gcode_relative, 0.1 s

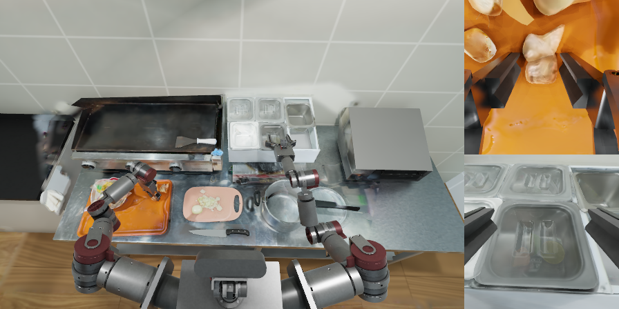R 702 -230 361, 94 6 -34, 6 -100 0, 80. L 485 461 20, -1 0 -100, -46 -89 0, 40. Camera -109 -4 1399, 55 1 -83, 3 -100 1

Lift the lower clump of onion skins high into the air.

T1 G91 G1 X0.0 Y0.0 Z0.0 A0.0 B0.0 C0.0 S81.3
T2 G91 G1 X0.0 Y0.0 Z0.0 A0.0 B0.0 C0.0 S24.5
